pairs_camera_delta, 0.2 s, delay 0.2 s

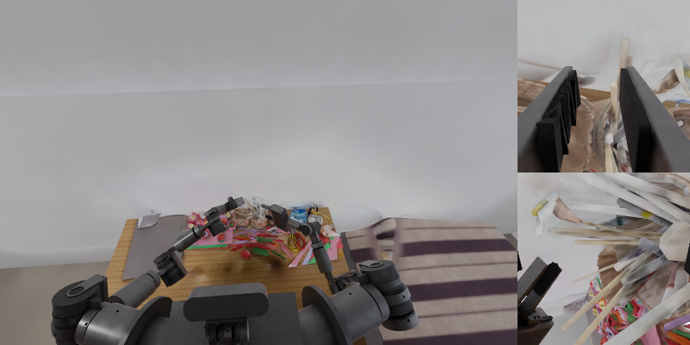R 41 241 1298, -71 -20 68, 29 79 54, 90. L -117 193 1304, 42 -3 91, 81 -44 -39, 21. Camera 1285, 0 -66 -75

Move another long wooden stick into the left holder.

R: grip=+1 | L: position x=+15 y=-11 z=+2 rotation rx=-0.9 ry=+1.3 rz=+2.2 grip=-2
